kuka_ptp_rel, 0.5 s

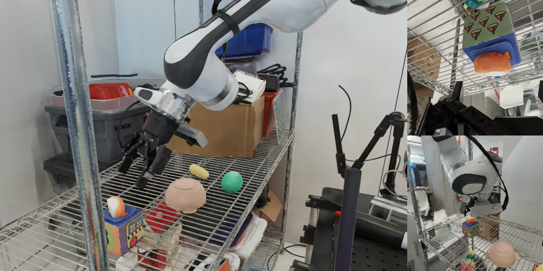R joints -30 51 38 -99 17 156 -85, 734 117 151, 28 55 -79, -89 45 0, 88. Camera 305 617 469, 41 -85 -31, -90 -44 0

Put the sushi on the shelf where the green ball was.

PTP_REL {A1 4.29, A2 3.99, A3 -2.37, A4 4.21, A5 0.13, A6 1.35, A7 0.75}
GRIP(88.2)
